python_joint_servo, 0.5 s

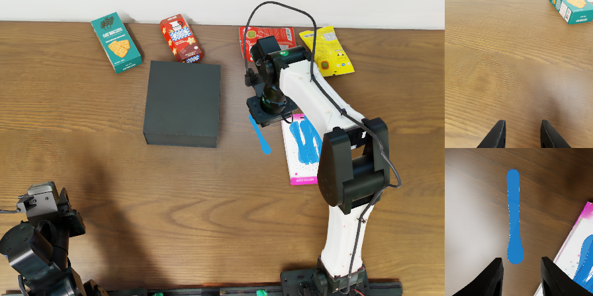R joints 13 122 98 -67 0 -3, 394 -164 77, -3 -1 -100, 29 -96 0, 28. L joints 26 24 12 -17 18 8, 234 311 141, 88 10 -46, 12 -99 1, 25. Camera 31 45 924, 33 -10 -94, -11 -99 7
right.servo_j([0.230, 2.133, 1.709, -1.177, -0.002, -0.060])
right.gripper.move(0.028)
left.servo_j([0.456, 0.418, 0.203, -0.295, 0.319, 0.144])
left.gripper.move(0.025)

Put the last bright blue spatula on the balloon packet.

right.servo_j([0.247, 2.110, 1.613, -1.088, -0.004, -0.041])
